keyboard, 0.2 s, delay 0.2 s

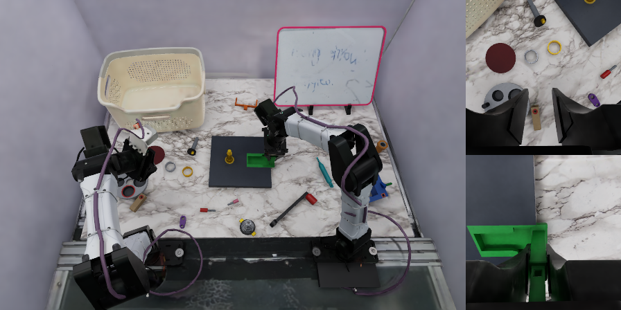R 149 900 503, 1 97 24, 100 -1 0, 18. L -248 765 399, 46 67 59, 80 -1 -60, 35. Camera 940, 1 87 49, 100 -1 0

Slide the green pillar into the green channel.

R> x18 L> x1
